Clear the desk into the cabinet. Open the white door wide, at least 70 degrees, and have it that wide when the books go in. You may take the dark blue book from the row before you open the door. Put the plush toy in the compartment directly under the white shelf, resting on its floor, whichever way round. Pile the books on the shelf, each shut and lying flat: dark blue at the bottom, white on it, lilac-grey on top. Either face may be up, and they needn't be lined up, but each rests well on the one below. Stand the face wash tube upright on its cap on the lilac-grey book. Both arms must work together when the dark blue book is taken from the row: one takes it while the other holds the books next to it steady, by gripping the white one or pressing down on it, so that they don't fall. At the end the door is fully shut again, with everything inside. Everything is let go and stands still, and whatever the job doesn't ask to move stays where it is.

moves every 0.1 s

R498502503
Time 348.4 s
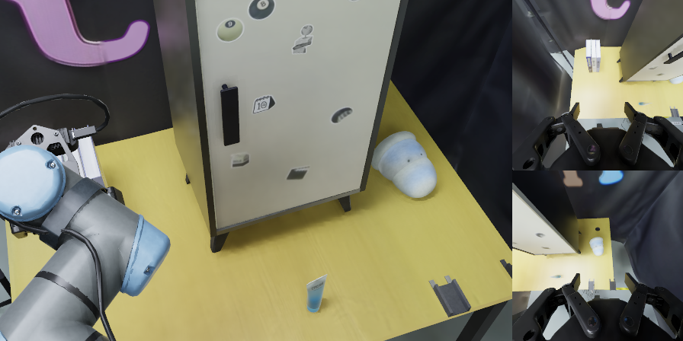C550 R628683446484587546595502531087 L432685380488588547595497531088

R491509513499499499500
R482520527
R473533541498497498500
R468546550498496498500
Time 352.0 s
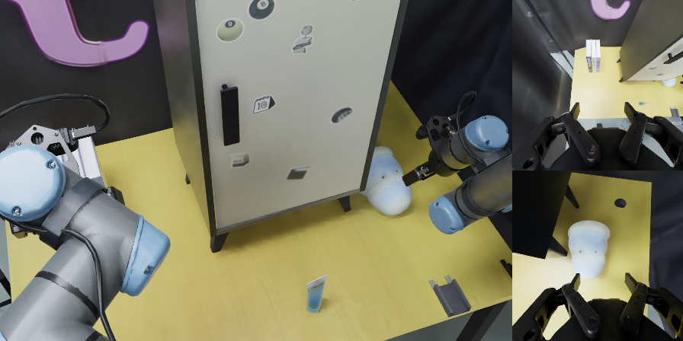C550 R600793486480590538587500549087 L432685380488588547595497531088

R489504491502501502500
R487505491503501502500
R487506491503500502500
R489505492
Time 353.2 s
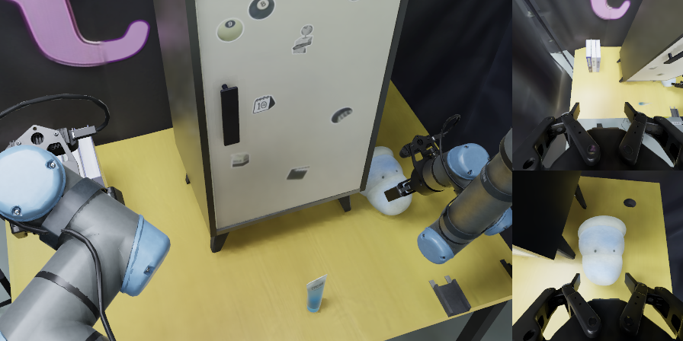C550 R590802483476587544588500547087 L432685380488588547595497531088

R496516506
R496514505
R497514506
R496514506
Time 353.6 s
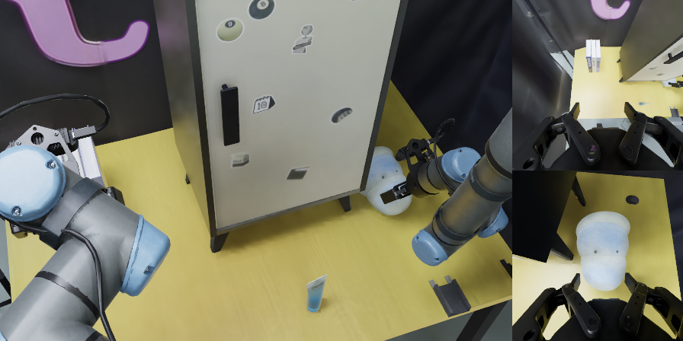C550 R589807485477587544588500547087 L432685380488588547595497531088

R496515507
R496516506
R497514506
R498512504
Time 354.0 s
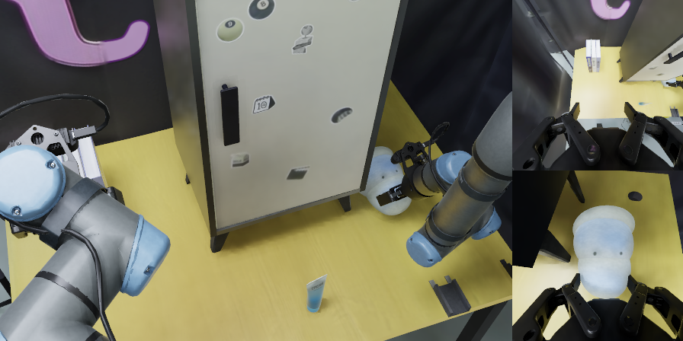C550 R588812487477587544588500547087 L432685380488588547595497531088

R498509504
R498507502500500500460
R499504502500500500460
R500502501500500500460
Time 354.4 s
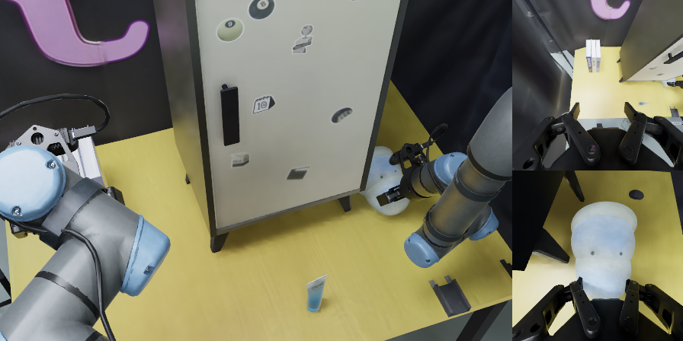C550 R587814488476587544588500547068 L432685380488588547595497531088

R500502501500500500460
R500502500500500500460
R500501500500500500460
R500501500500500500460
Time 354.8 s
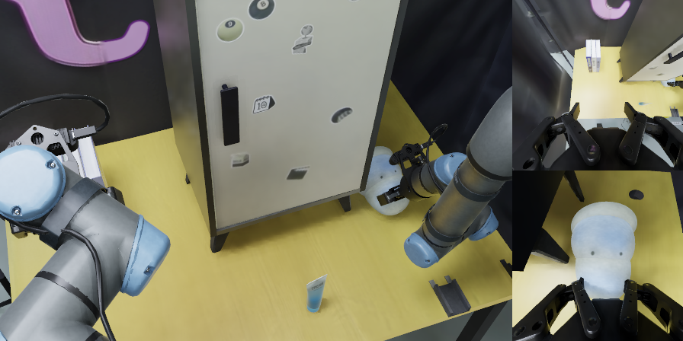C550 R587815488476587544588500547065 L432685380488588547595497531088

hold
R500495499
R501488499
R502484499
R502484499
R502484499
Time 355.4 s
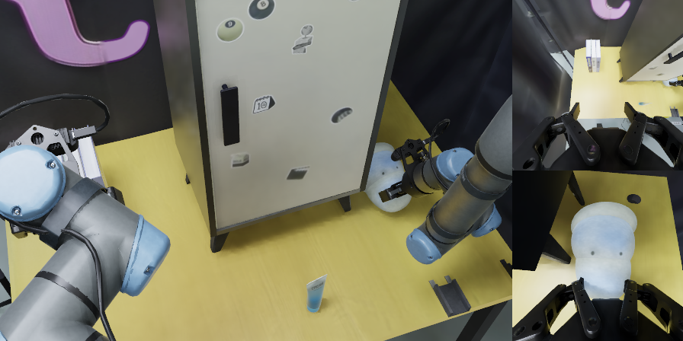C550 R588810488476587544588500547065 L432685380488588547595497531088

R501484499
R502483499
R502484499
R502484499
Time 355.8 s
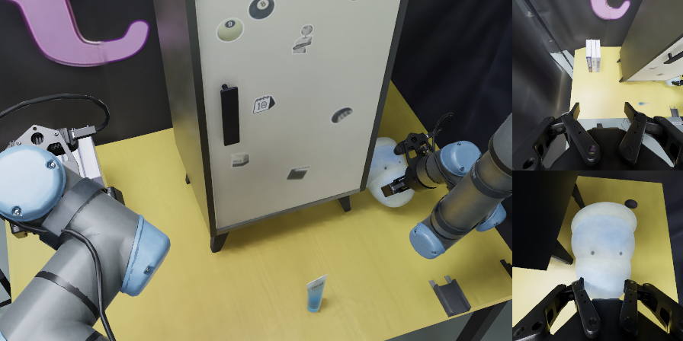C550 R588804488476587544588500547065 L432685380488588547595497531088

R501490500
R501495500
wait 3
R500498498
R499492496499503500490
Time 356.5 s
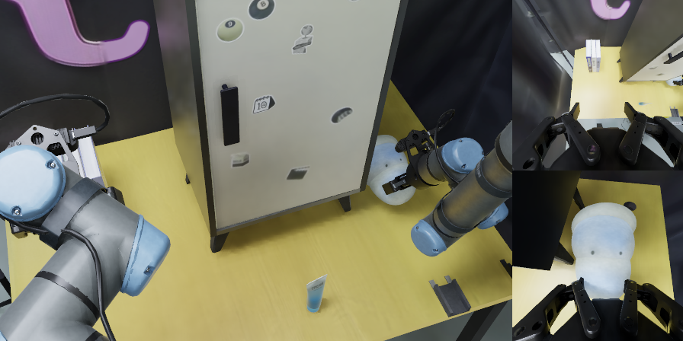C550 R588802487477587544588500547065 L432685380488588547595497531088

R498484491498505500490
R498474486497508500490
R500467480496510501490
R501461476496513501490
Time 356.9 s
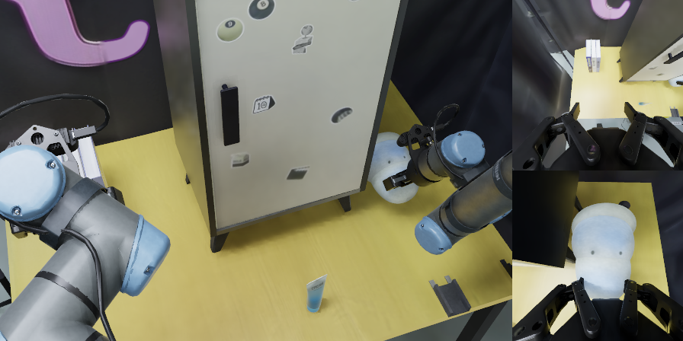C550 R588793482480588542593503537065 L432685380488588547595497531088

R504457471496515501490
R508455465496517500490
R514454460496518501490
R519455457497519501490
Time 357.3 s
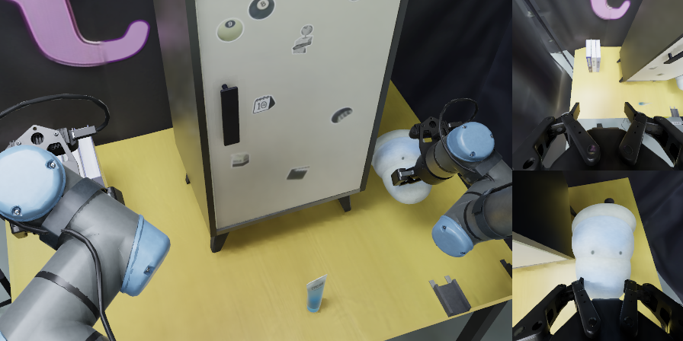C550 R591776469489591541598505517065 L432685380488588547595497531088

R525457455498520501490
R530461454499521500490
R535466455500521501490
R539472457501520501490
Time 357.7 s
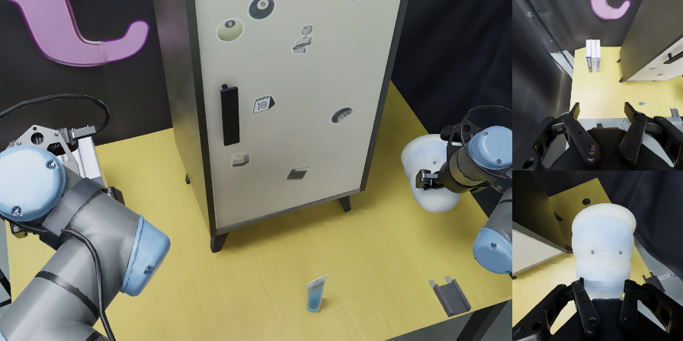C550 R600764454498591541600505494065 L432685380488588547595497531088

R542478460502519501490
R543484464503518501490
R542489468504517501490
R540493473504516502490
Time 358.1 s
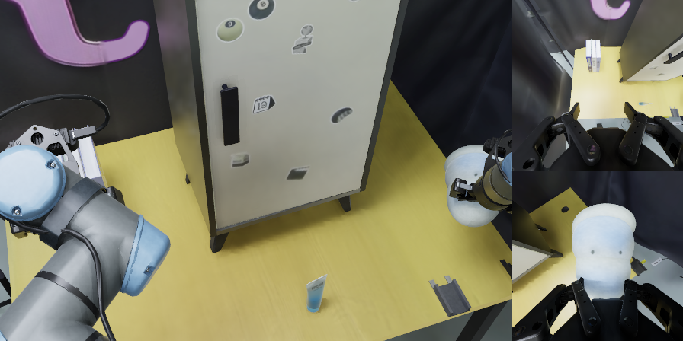C550 R617757439507589544595508469065 L432685380488588547595497531088

R537497478505515502490
R534500483505513502490
R528503487505511501490
R523503491504508501490
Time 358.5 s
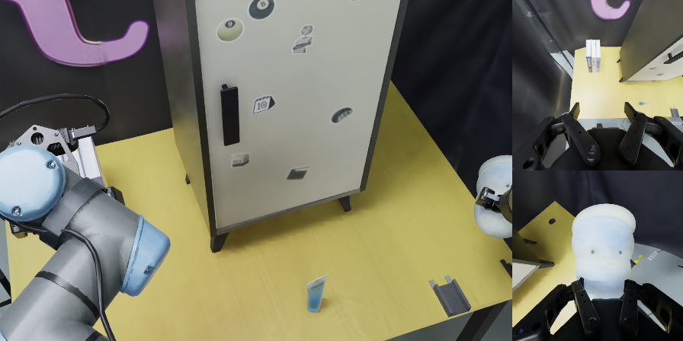C550 R629757432513587548588512455065 L432685380488588547595497531088

R516503494503506501490
R510502497502504501490
R504501499
hold
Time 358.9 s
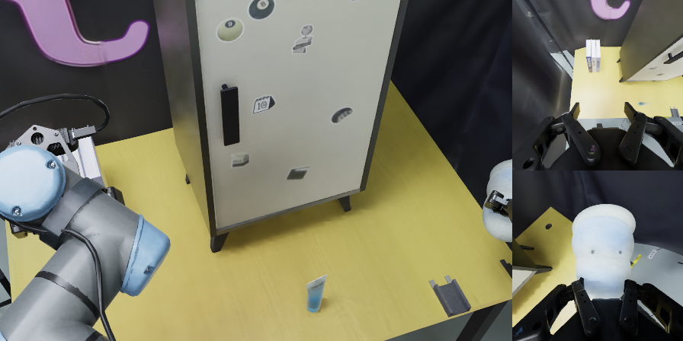C550 R632758431514586549586514451065 L432685380488588547595497531088

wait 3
R497499501500499500490
R489496502500497500490
R475492504500495499490
R459488506499493499490
